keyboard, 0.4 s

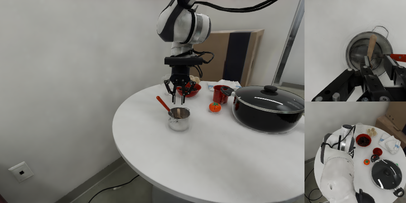R 95 297 557, -10 93 -35, -98 -2 21, 26. Camera 412, -3 46 89, 100 6 0

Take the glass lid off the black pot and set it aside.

> d88 r30 w4 i5 l1 z40
